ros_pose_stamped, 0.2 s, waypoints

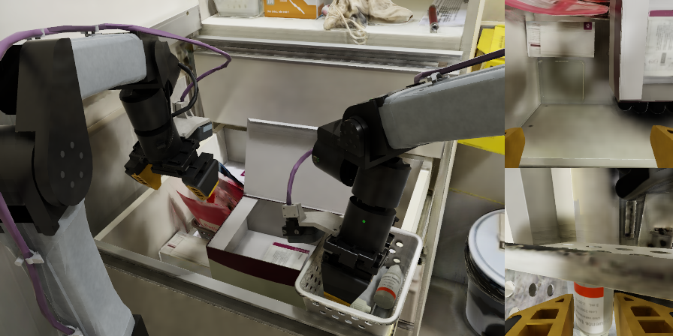R 154 -23 -219, -29 25 -92, 88 -32 -36, 22. L 306 235 -163, 20 -6 -98, -26 -96 0, 82. Camera -241 -10 239, 82 18 -54, 16 -98 -9
right_pose: {position: {x: 0.1542, y: -0.0232, z: -0.2193}, orientation: {x: -0.811, y: -0.552, z: 0.048, w: 0.189}}
right_gripper: {position: 0.0223}
left_pose: {position: {x: 0.3059, y: 0.2354, z: -0.1626}, orientation: {x: 0.986, y: -0.133, z: 0.101, w: 0.014}}
left_gripper: {position: 0.0824}

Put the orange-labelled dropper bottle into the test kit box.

right_pose: {position: {x: 0.1655, y: -0.0220, z: -0.1792}, orientation: {x: -0.811, y: -0.552, z: 0.033, w: 0.190}}
right_gripper: {position: 0.0180}
left_pose: {position: {x: 0.3059, y: 0.2354, z: -0.1626}, orientation: {x: 0.986, y: -0.130, z: 0.105, w: 0.013}}
left_gripper: {position: 0.0813}
